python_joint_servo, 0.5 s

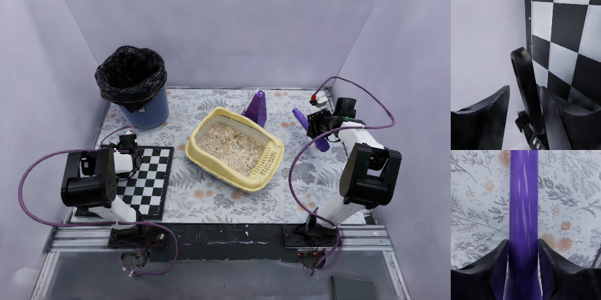R joints -15 92 61 -19 -23 -30, 397 -359 115, 67 22 -71, 39 -92 8, 34. L joints 8 90 29 11 -50 39, 254 486 59, 30 81 -50, -4 -51 -86, 36. Camera -193 19 887, 54 -2 -84, -1 -100 2
right.servo_j([-0.253, 1.605, 1.060, -0.337, -0.393, -0.531])
right.gripper.move(0.034)
left.servo_j([0.132, 1.576, 0.503, 0.188, -0.869, 0.687])
left.gripper.move(0.036)

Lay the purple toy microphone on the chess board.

right.servo_j([-0.045, 1.425, 1.110, -0.534, -0.298, -0.365])
right.gripper.move(0.000)
left.servo_j([0.263, 1.469, 0.743, -0.432, -0.412, 0.550])
left.gripper.move(0.046)
